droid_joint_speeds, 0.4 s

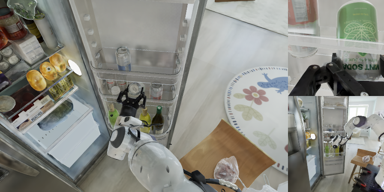R joints -23 52 11 -87 -150 107 148, 810 -343 1011, 63 -74 23, 77 64 -2, 67. Camera 299 -35 1710, 50 -35 -79, -58 -82 0

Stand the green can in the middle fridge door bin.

[-0.13, -0.11, 0.07, 0.22, 0.61, 0.81, -0.55, 0.70]
